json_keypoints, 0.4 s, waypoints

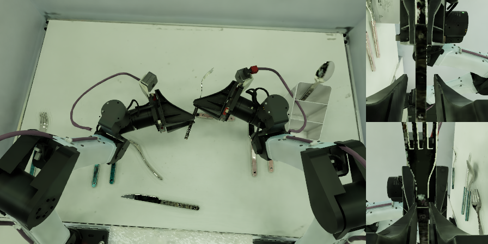R 392 -33 149, 41 91 -1, 0 -1 -100, 12. L 345 -4 148, 33 -94 0, 2 1 100, 30. Camera 157 -4 749, 28 2 -96, 6 -100 -1
{"right": {"points": [342.9, -142.1, 149.7, 391.8, -32.4, 165.0, 391.8, -32.7, 133.0]}, "left": {"points": [305.2, 109.0, 148.0, 345.5, -4.0, 173.2, 344.6, -4.4, 123.2]}}

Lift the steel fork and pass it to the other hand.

{"right": {"points": [324.9, -196.2, 171.4, 383.7, -91.2, 168.5, 385.1, -94.4, 148.8]}, "left": {"points": [270.7, 141.2, 159.1, 322.3, 30.0, 162.1, 318.9, 38.4, 112.8]}}
